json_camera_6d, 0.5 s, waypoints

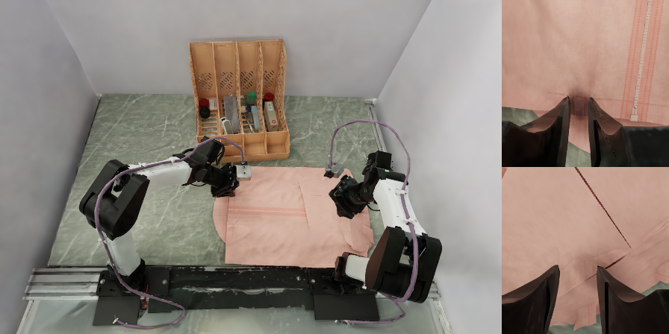R 291 129 958, -35 25 90, 66 -62 43, 37. L -59 81 1012, 69 33 64, 7 85 -52, 16. Camera 947, 3 -52 -86
{"right": {"position": [0.291, 0.129, 0.958], "rotation": [-0.664, -0.746, -0.056, 0.660, -0.619, 0.425], "gripper": 0.037}, "left": {"position": [-0.059, 0.081, 1.012], "rotation": [0.716, -0.409, -0.566, 0.073, 0.849, -0.523], "gripper": 0.016}}

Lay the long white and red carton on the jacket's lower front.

{"right": {"position": [0.270, 0.066, 0.927], "rotation": [-0.666, -0.744, -0.050, 0.665, -0.623, 0.413], "gripper": 0.041}, "left": {"position": [-0.057, 0.059, 0.977], "rotation": [0.712, -0.405, -0.573, 0.072, 0.854, -0.515], "gripper": 0.012}}
